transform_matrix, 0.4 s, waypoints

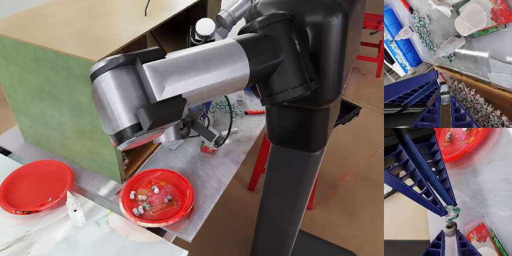R 247 16 122, -32 75 -58, 77 -14 -62, 13. L 255 45 137, 10 -79 -60, 35 60 -72, 12. Camera -149 772 747, 39 -68 -62, -87 -50 0
right matrix: 0.548 0.772 -0.323 0.247 0.644 -0.144 0.751 0.016 0.533 -0.620 -0.576 0.122; gripper: 0.013
left matrix: -0.930 0.353 0.104 0.255 0.138 0.597 -0.790 0.045 -0.341 -0.721 -0.604 0.137; gripper: 0.012

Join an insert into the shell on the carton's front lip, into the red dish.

right matrix: 0.549 0.771 -0.324 0.247 0.644 -0.142 0.751 0.016 0.533 -0.621 -0.575 0.122; gripper: 0.000
left matrix: -0.932 0.350 0.097 0.253 0.140 0.592 -0.794 0.043 -0.335 -0.726 -0.601 0.136; gripper: 0.000
